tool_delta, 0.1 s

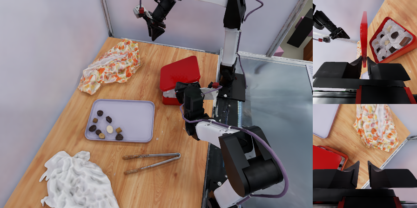R -29 607 804, -59 78 -22, -42 -7 90, 28. L 99 650 529, 5 21 98, 42 88 -21, 14. Camera 817, -1 83 55, 100 1 0

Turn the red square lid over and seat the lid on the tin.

R485485509508493502501 L501518525503499539486
